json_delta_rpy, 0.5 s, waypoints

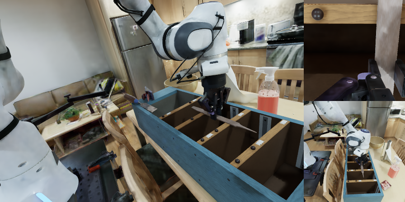R 553 -139 181, 0 0 -100, 100 -6 0, 21. Camera 164 -440 483, 42 82 -39, 81 -53 -24

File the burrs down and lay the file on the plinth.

{"arm": {"position": {"x": -2.2, "y": -2.6, "z": -14.3}, "rotation": {"roll": 0.1, "pitch": 0.0, "yaw": 0.2}, "grip": 0.00}}
